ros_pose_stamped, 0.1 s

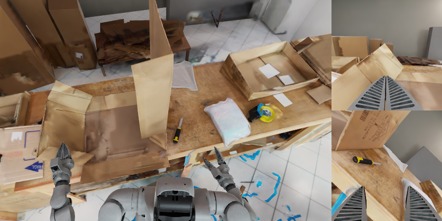R 336 -252 139, 90 30 -32, 44 -62 65, 95. L 304 628 277, 91 35 -21, 36 -93 1, 0. Camera -106 42 1309, 55 0 -84, 3 -100 2
right_pose: {position: {x: 0.3357, y: -0.2523, z: 0.1385}, orientation: {x: 0.699, y: 0.415, z: 0.569, w: 0.124}}
right_gripper: {position: 0.0949}
left_pose: {position: {x: 0.3043, y: 0.6280, z: 0.2769}, orientation: {x: -0.763, y: -0.146, z: -0.620, w: 0.114}}
left_gripper: {position: 0.0000}

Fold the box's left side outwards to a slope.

right_pose: {position: {x: 0.3394, y: -0.2650, z: 0.1385}, orientation: {x: 0.689, y: 0.430, z: 0.568, w: 0.134}}
right_gripper: {position: 0.0957}
left_pose: {position: {x: 0.3021, y: 0.6379, z: 0.2762}, orientation: {x: -0.764, y: -0.152, z: -0.616, w: 0.120}}
